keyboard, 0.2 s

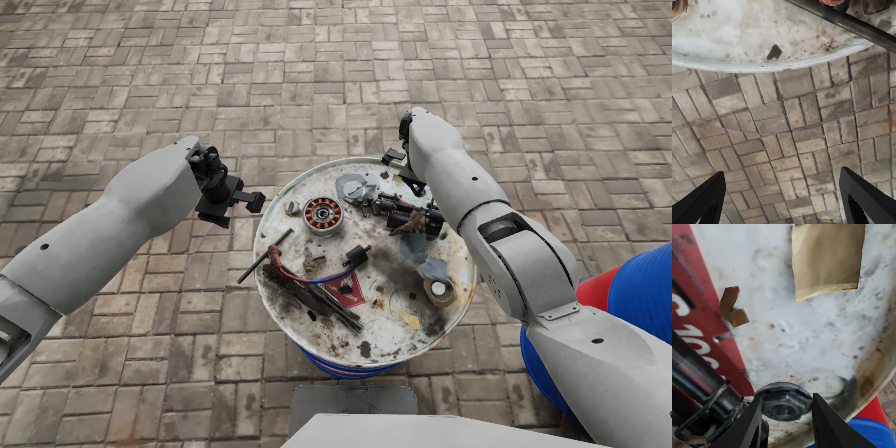R 230 794 515, 21 96 -18, 58 3 82, 31. L -266 711 391, 0 100 0, -24 0 -97, 69. Base. Head 0 64. Camera 837, -1 89 45, 100 1 0

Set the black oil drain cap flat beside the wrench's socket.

R> d1 x31
